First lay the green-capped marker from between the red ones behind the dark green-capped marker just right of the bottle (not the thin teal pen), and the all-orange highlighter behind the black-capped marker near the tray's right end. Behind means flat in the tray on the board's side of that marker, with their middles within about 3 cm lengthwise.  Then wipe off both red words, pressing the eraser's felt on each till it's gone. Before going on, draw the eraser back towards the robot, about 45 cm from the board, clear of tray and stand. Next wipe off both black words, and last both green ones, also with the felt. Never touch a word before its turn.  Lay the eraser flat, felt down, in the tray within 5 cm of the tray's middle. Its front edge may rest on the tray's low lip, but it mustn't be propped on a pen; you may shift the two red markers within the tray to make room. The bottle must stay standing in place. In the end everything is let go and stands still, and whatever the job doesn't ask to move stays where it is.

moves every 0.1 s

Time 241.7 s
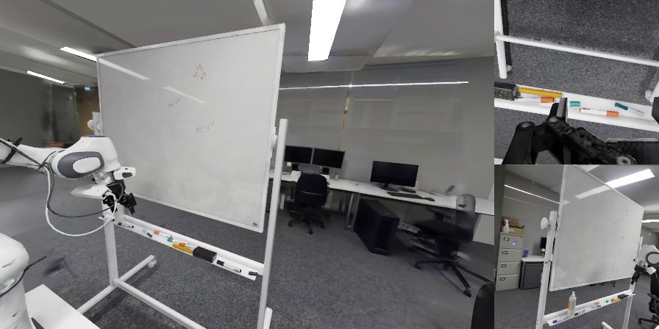C511 R369600411509598518402505520087e327518287

R504508506500505502460
R508515513500511504460
R517531526500522508460
R524543536500530512460
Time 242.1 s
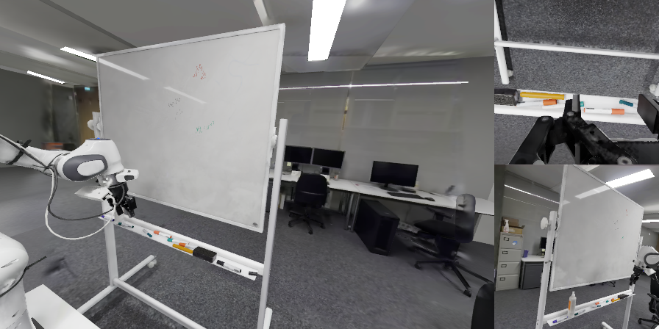C511 R370604415507598519405501531058e329515293

R531554544499536515464
R534558550499539516474
R536559554498541517484
R537559557498542517494
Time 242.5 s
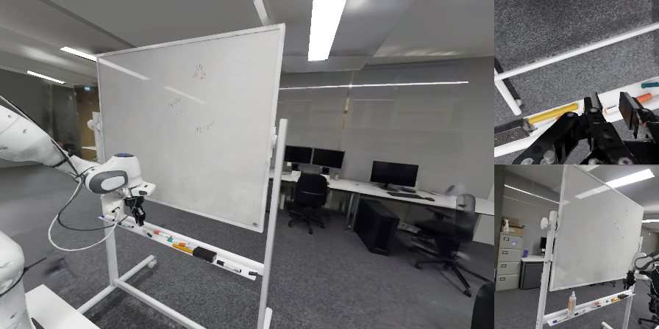C511 R377618424500598519421489560027e334506313

R538560558498542517500
R538560558498542517500
R538561558499542517500
R539561558499542516500
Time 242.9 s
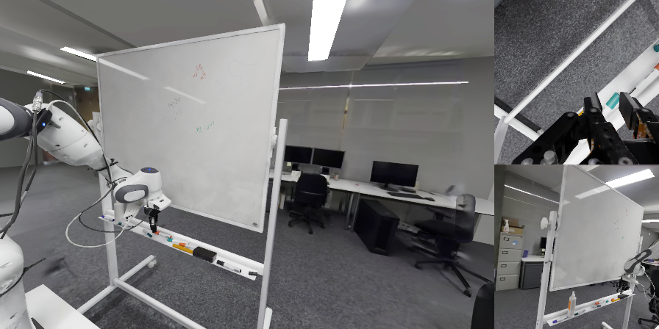C511 R387637440490597520460477589027e348505345

R538559556499540515500
R536556554499538515500
R532548548500533513500
R528541543500529511500
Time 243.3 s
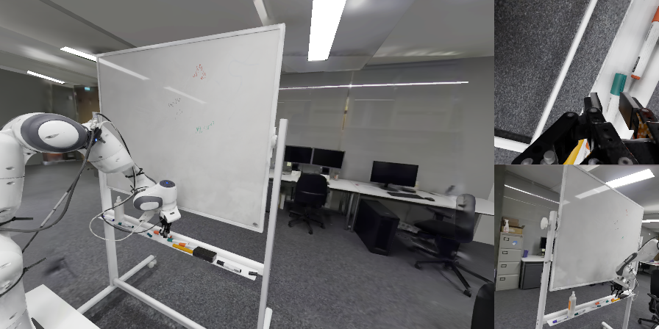C511 R394651452485596523494476597027e357511365

R521529534500521508500
R515519527501516506500
R509509519501510504500
R506502513502506502500
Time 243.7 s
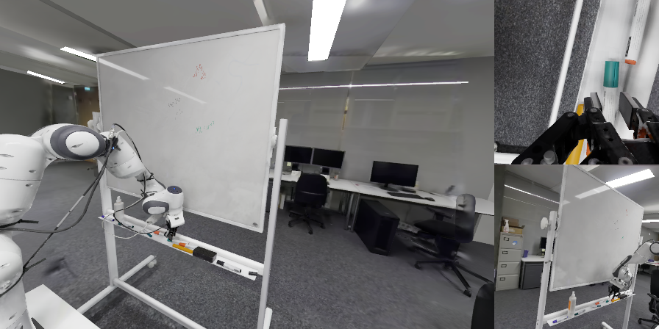C511 R399659459483595525512477597027e362518374

R503498509502504501500
R502497507502503501500
R502497506501503501500
R502497505501503501500
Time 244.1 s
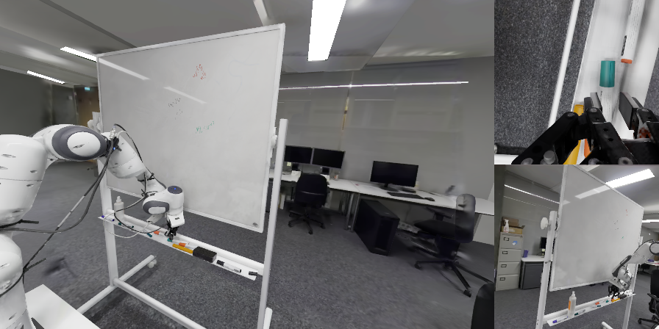C511 R400659460484595526514476596027e362518375

R502498504
R501499503
hold
hold
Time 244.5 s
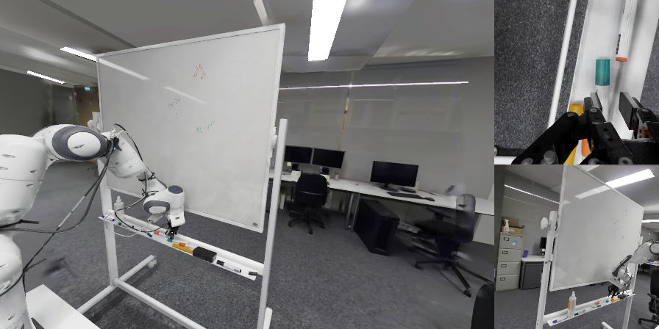C511 R400659461483595527516476596027e362518375

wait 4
R501508502497499501500
R501515504495499501500
R501516504495499501500
R500518504495499501500
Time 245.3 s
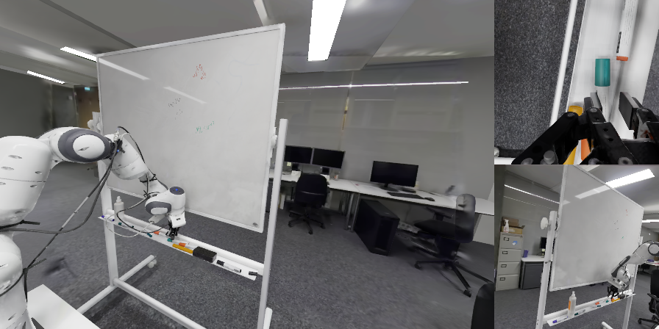C511 R400662462483595525517477596027e363520377

R499516503496498500500
R499514502496498500500
R499510501497498500500
R500508500497498500500
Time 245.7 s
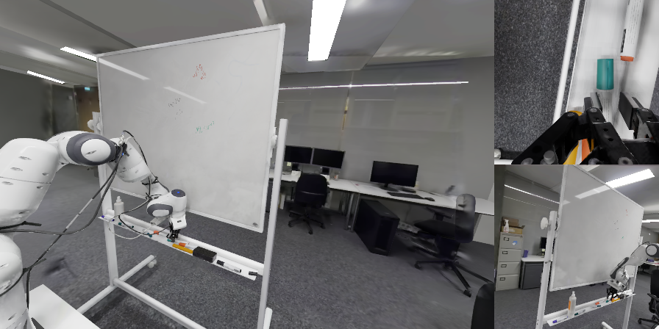C511 R400666463483596524517479596027e365523380

R500508500498498500500
R500507500
R500507500
R500506500
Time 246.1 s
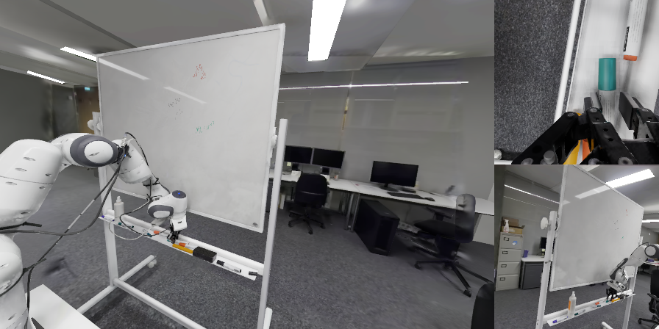C511 R401668463482596523517480596027e365524382

R500505500
R499503500
R499502499
hold
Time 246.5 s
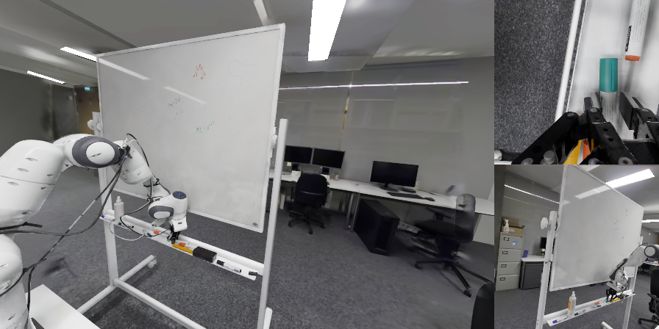C511 R401669463482596523517480597027e366525382

hold
R500501499
R500502500
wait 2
R500502499499498499473
R500502499499498499473
R500501499499498499476
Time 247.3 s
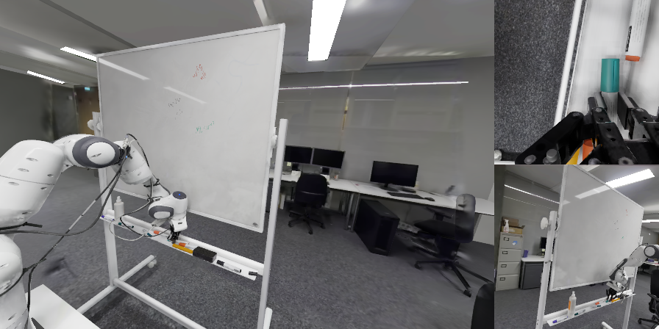C511 R400669463482596523517480597019e366525383

R500501499499498499481
R500501499499499499481
R500501499499499499481
hold
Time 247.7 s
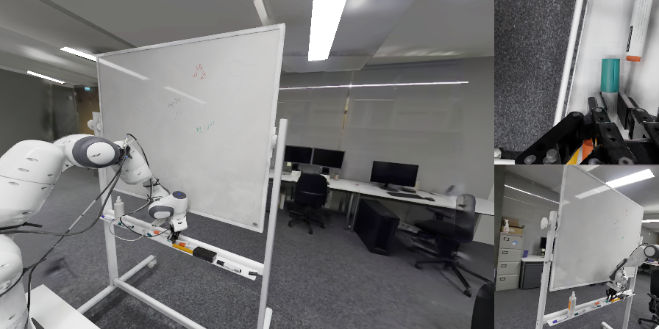C511 R400669463482596522516481597019e365525383

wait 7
R499489497501500500490
R498478494502500499490
R493465493503500499490
R487451491504500499490
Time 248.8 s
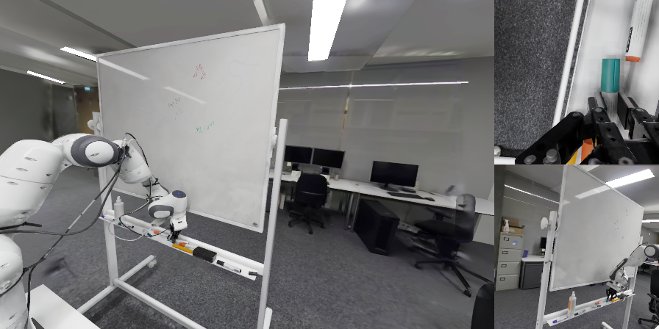C511 R400667463483596522514480597019e364524382

R463452501504503499490
R439458508504505500490
R418472515503507500490
R408484519503508500490
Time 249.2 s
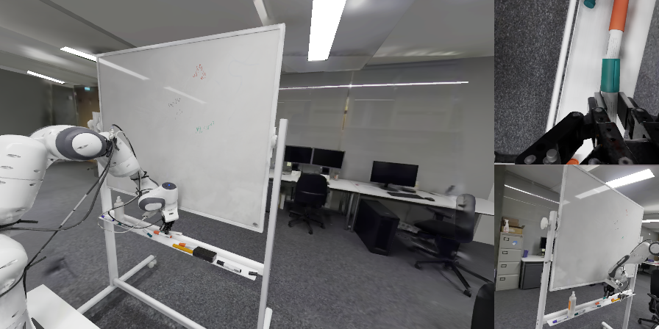C511 R384658470484595526515477596019e357519378

R407491521503509500490
R411494522503510500490
R415494523503510500490
R418495525503510500490
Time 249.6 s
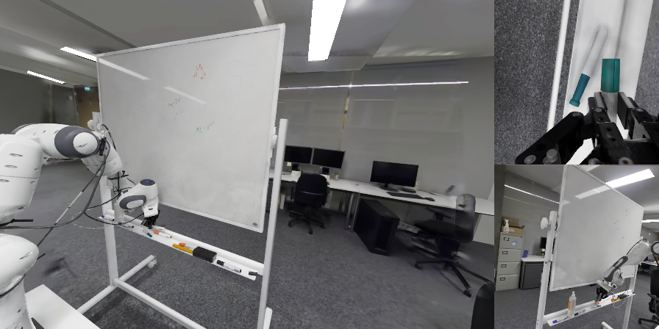C511 R355657478486595529520474594019e346519379

R420498527502510500490
R421499531502510500490
R425500534503510501490
R427500536503510501490
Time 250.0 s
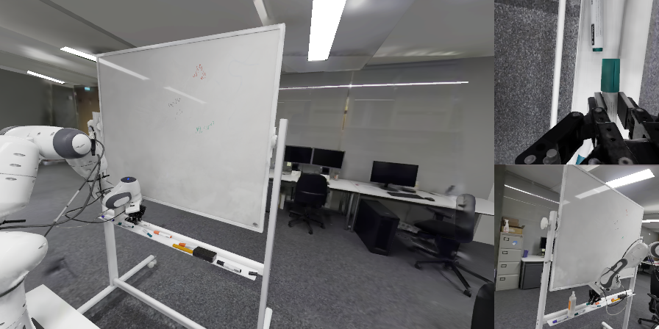C511 R328657486488594532526472593019e334521382

R438501533503509500490
R449501530502508500490
R466500524502507500490
R479499518502506501490
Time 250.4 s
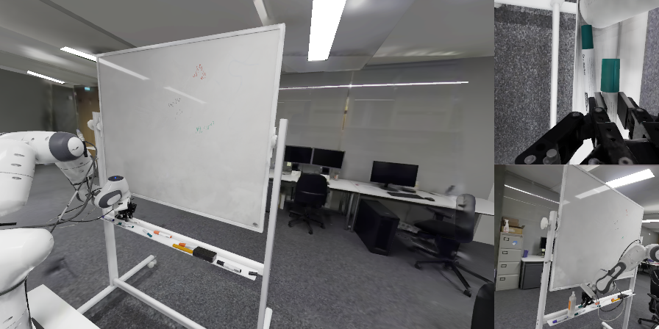C511 R310658493490594534529470591019e324526385

R494498512501505501490
R502497508500505501490
R505496505500504501490
R505496503500504501490
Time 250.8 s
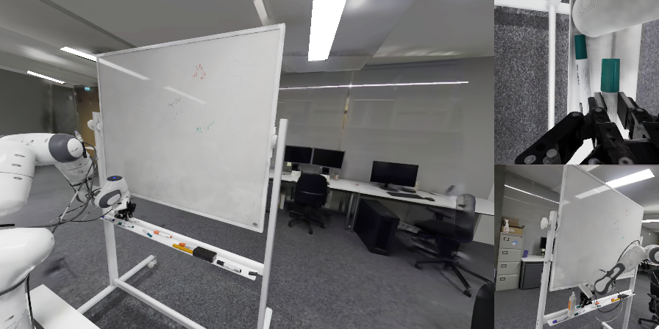C511 R309658496491593535530469590019e322528386

R503496501500504502490
R502496500500504502490
R501497500500503502490
R501497500
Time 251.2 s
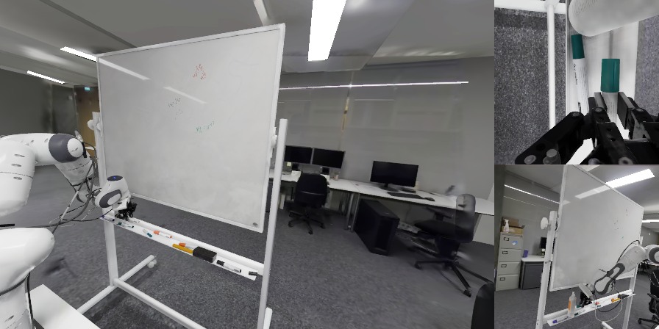C511 R309658496492593535532469590019e322528386

R501497499
R501497499
R501498499
R501498499
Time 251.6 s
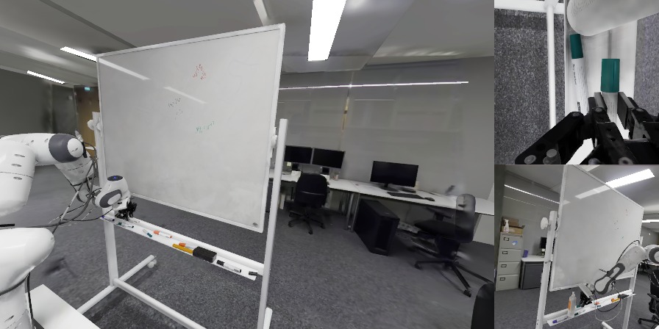C511 R309658496492593535533469589019e322528386

R500498499
R499498498
R498498498
R498499498
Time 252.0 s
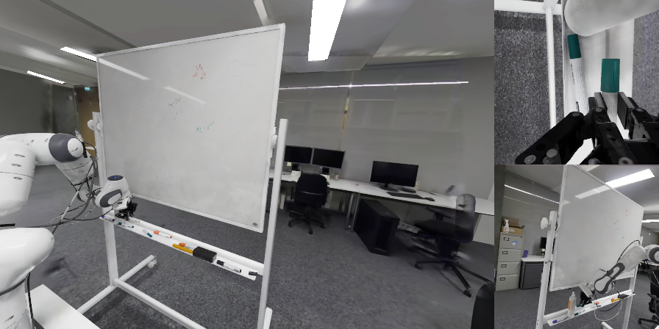C511 R309657496491593536534469589019e322527386

R499500497
R500500497
R501501497
R501501498
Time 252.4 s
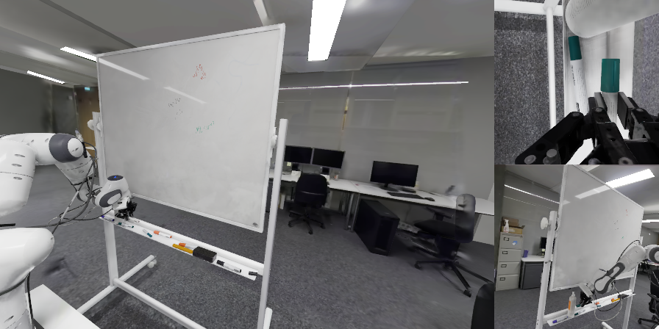C511 R309657496491593535534469589019e323527386

R501501498
R501500498
R494505502497497500490
R488509507495495501490
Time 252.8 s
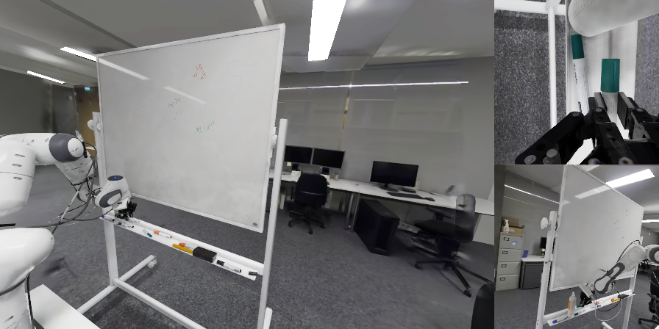C511 R309658495490594534533471590019e323527386

R488509508495495501490
R488511514495496501490
R490515517496496501490
R491518518496497500490
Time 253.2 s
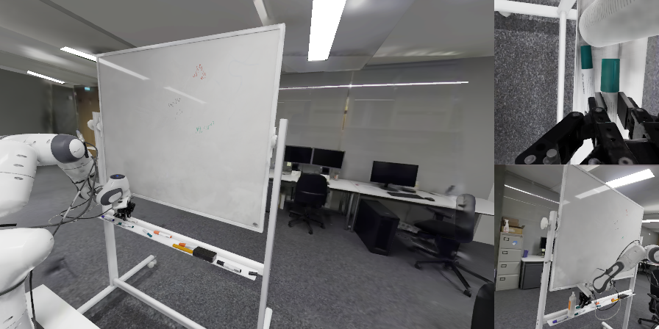C511 R305658495487595529529476593019e323528387

R494518517497497500490
R497518516
R499518515
R500518514
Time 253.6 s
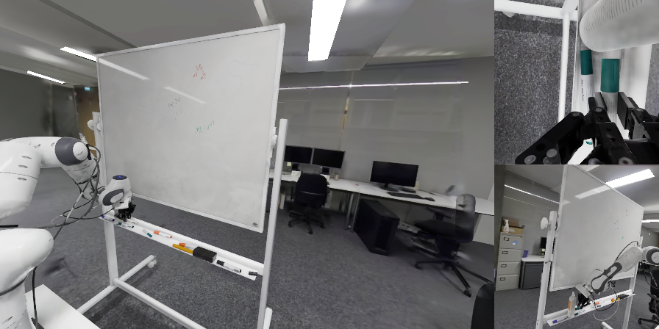C511 R304661497486595527528478594019e323531389

R500517513
R499517512
R499516512
R499513512
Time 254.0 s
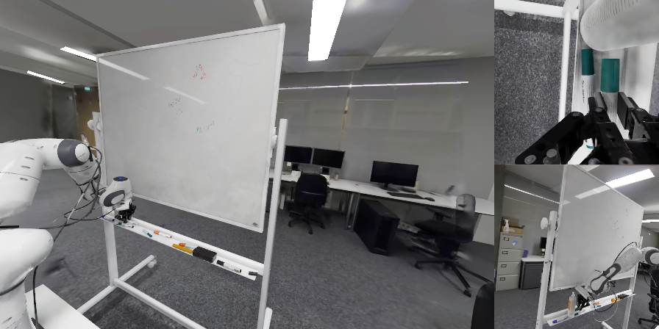C511 R304664497486595526527478594019e323532391

R499511512
R499509512
R499509511
R499509511
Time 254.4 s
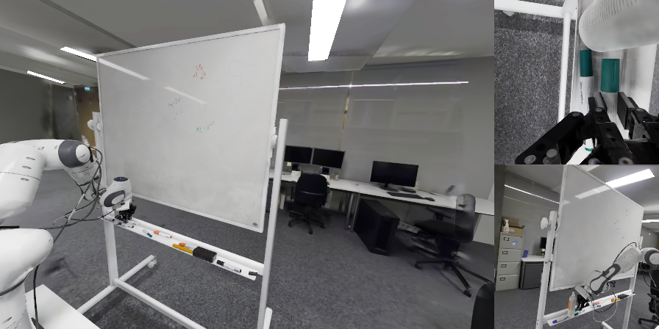C511 R304664498486595526527478594019e323533391

R500508509
R500507507
R500504504
hold
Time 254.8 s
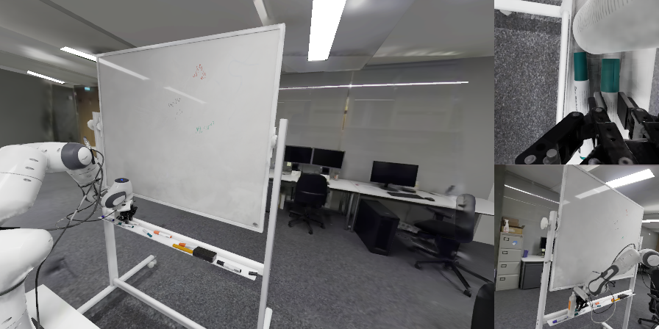C511 R304667500486595526527478594019e322536393

hold
R501497499
R501497498
R501498497
R501498497
R501498497
R501498497
R501498497
R501498497
R501498497500501500514
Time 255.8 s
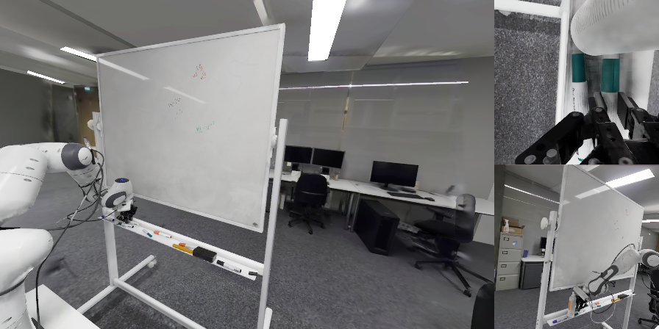C511 R304667501486595527527478594019e322536393

R501498497
R501498497
R501499497500500500496
R501500497500500499489
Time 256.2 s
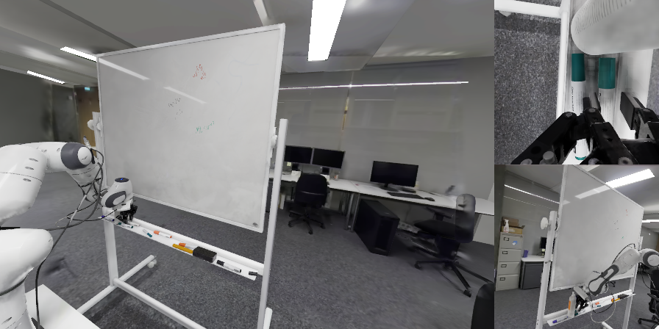C511 R304666501486595527528478594029e322535393

R501501498500500499492
hold
hold
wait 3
R499500502
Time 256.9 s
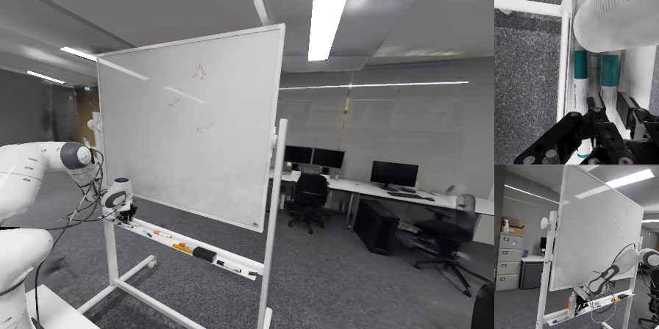C511 R304666500487596526527478594021e322535393

hold
hold
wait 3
R499490498501500500500
R497479495502500500500
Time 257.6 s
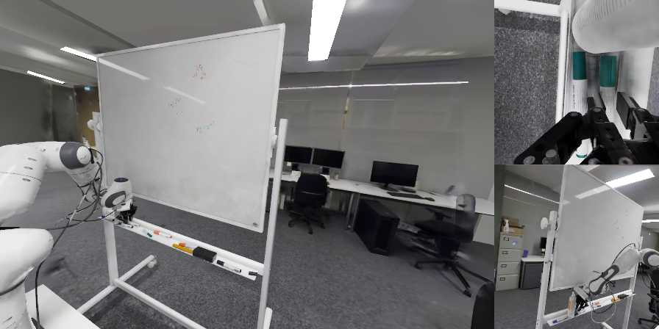C511 R304665500487595527527477593021e322534392

R513470485501500499500
R528464473
R554472462498501498500
R573482455497501497500
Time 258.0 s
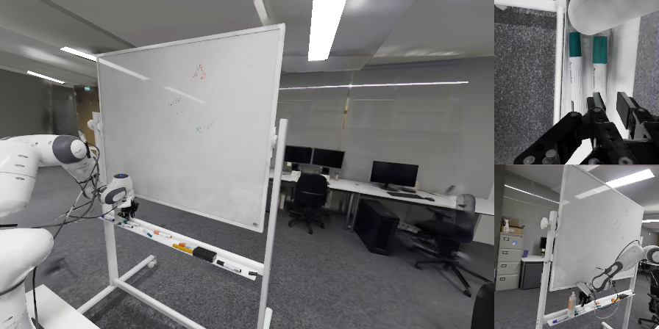C511 R313658496489595528529476593021e325528387

R584492452496501497500
R588497451496500497500
R587499453496500497500
R584498455497499498500
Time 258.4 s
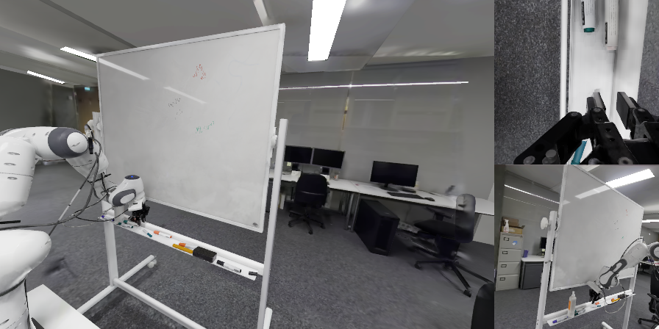C511 R340658484494597524531479593021e334521382

R581497456497499498500
R580497458498499498500
R580497458498499498500
R580497459498499498500
